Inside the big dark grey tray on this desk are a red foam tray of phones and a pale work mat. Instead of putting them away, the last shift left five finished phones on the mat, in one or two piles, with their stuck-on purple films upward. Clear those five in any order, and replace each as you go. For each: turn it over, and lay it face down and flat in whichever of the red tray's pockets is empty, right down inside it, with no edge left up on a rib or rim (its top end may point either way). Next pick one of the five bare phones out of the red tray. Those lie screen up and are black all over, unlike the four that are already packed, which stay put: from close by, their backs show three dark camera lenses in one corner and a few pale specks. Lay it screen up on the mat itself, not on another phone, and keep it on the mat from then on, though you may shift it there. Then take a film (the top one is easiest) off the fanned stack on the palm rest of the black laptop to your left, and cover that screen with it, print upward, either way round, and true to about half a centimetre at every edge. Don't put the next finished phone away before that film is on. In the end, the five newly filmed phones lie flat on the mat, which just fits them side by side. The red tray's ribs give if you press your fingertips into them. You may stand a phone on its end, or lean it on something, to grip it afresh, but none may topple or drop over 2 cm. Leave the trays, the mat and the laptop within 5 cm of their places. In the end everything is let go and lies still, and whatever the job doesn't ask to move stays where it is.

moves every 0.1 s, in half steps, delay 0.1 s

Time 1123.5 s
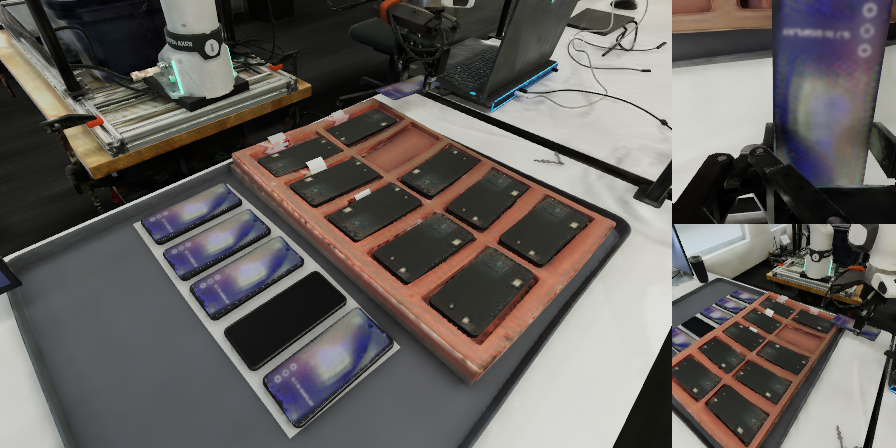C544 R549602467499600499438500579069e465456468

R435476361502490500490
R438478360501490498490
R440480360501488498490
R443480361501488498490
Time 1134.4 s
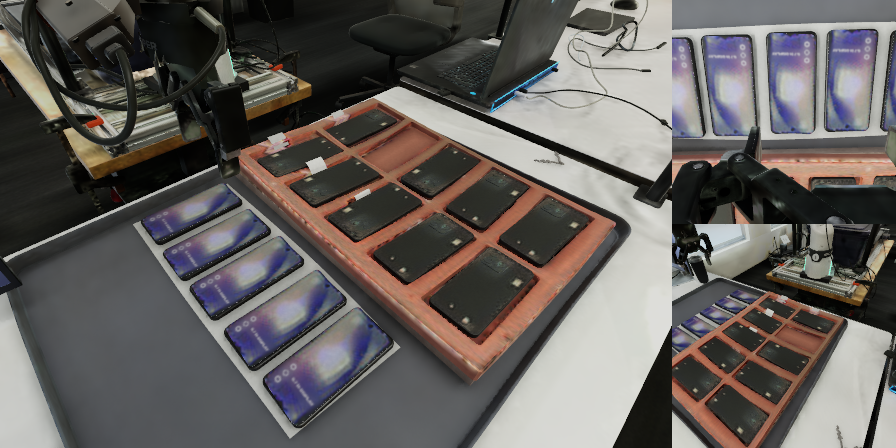C544 R469569345498600498435500576088e435453449

R503490522505496495500
R500490516
R498494511
R499498504
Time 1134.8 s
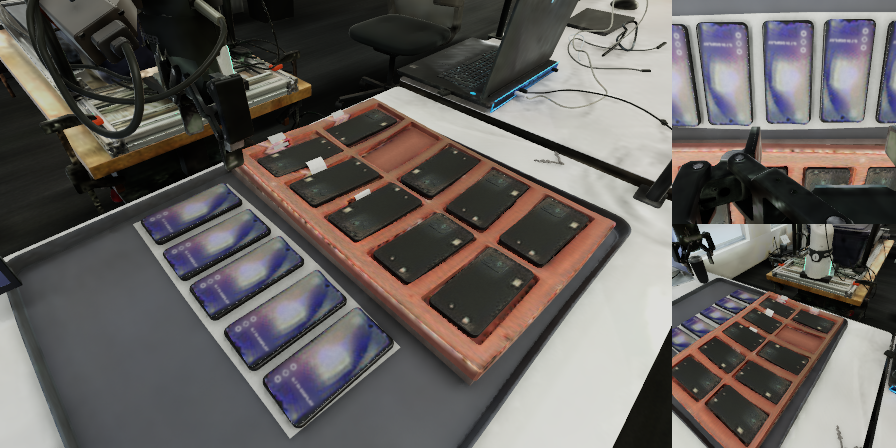C544 R469568347500600500434500575088e435452450

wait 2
R501502498
R501502496
R501502496
R501502496
R501502496
R501502496
R501502496
R501502496
R501502496
R501502496
R501502496
R501500496
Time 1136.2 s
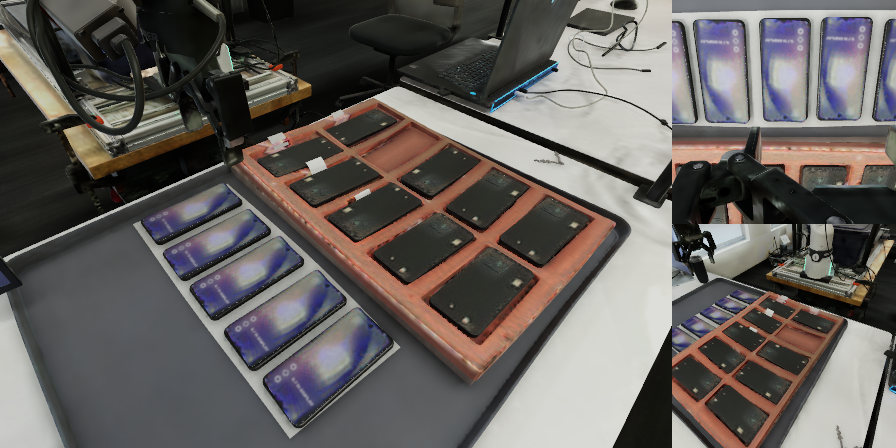C544 R469568348500600500434500575088e435452450

R501500496
R501498496
R501498496
hold
hold
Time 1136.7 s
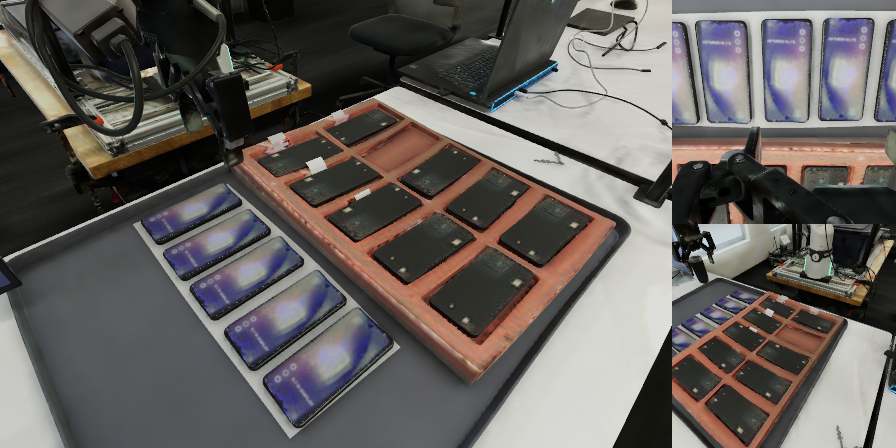C544 R469568347500600500434500575088e435452450

done
